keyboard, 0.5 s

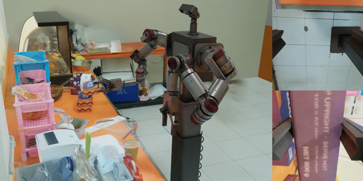R -307 765 2165, -98 8 -20, -8 -100 -1, 54. L 161 709 1357, -3 100 2, -35 -3 94, 82. Camera 932, 0 34 94, 100 0 0

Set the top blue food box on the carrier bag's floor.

R> d48 s74 i2 q6 l2 x4
